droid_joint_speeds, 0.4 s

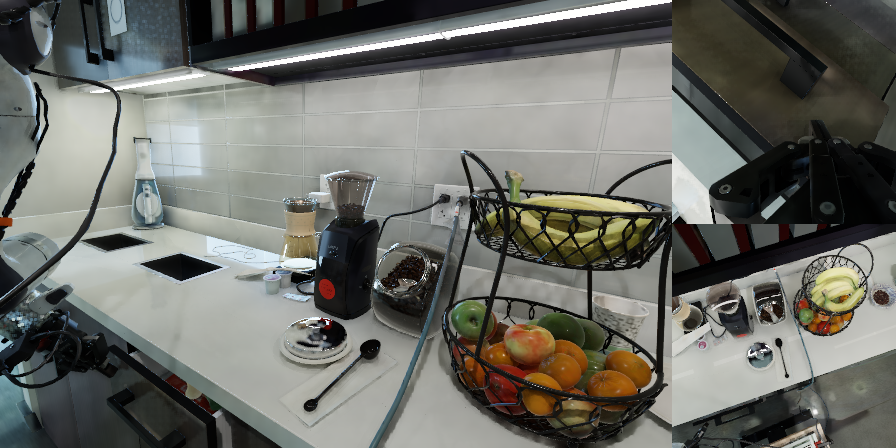R joints 50 34 4 -139 -80 137 104, 303 250 -77, 50 -40 -77, -30 75 -58, 0. Camera 13 -479 402, 84 49 -22, 51 -86 3

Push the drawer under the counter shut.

[0.04, 0.07, -0.03, 0.06, -0.07, -0.09, 0.06, 1.00]
